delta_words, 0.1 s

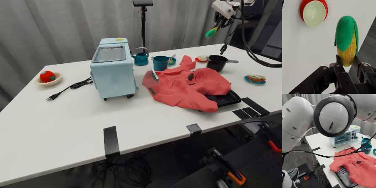R 523 158 909, 2 86 51, -47 -45 76, 24. Camera 399, -2 62 78, 100 4 0

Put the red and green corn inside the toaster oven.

R up 4 near 6 tipaway 0 close 24
